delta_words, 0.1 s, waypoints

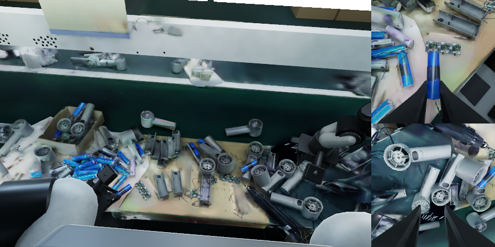R 377 598 393, 0 100 6, -89 -3 46, 33. L -200 713 342, 51 71 48, 68 0 -73, 17. Camera 758, 2 73 68, 100 -3 0

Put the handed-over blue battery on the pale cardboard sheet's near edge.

R right 25 up 4 away 6 tipnear 2 cw 6 open 2 L left 7 down 15 near 1 ccw 1 close 17
